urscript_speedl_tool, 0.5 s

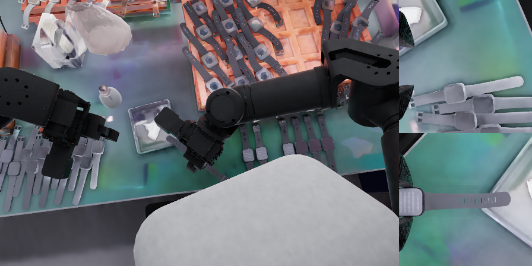R 3 811 124, -1 100 0, 62 1 79, 38. L -274 751 188, -1 100 7, -97 -3 26, 46. Camera 886, 0 97 25, 100 0 0

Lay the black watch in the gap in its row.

speedl(in_tool([-0.038, 0.031, 0.001, -0.01, 0.00, -0.59]), a=5) # right
rq_move(199) # right
speedl(in_tool([0.000, 0.000, 0.000, 0.00, 0.00, 0.00]), a=5) # left
rq_move(128) # left
